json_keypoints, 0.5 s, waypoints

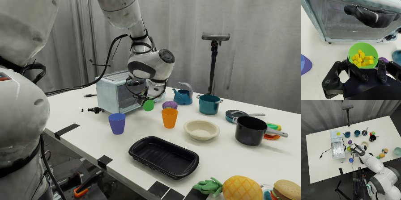R 590 351 96, 18 61 -77, 97 2 24, 72. Camera 33 -383 466, 58 73 -37, 78 -62 -1
{"arm": {"points": [568.8, 277.6, 188.4, 545.3, 350.2, 85.1, 634.3, 352.4, 107.1]}}

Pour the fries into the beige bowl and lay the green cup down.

{"arm": {"points": [582.4, 251.0, 244.7, 578.0, 309.3, 136.8, 620.5, 329.6, 158.4]}}
